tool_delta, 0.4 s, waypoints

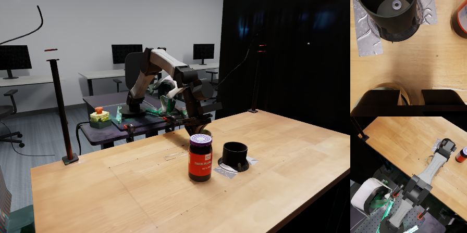R 75 366 776, 24 92 -30, -80 1 -60, 2. Camera 400, 0 33 95, 100 0 0

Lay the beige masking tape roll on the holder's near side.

R503497511499501500498
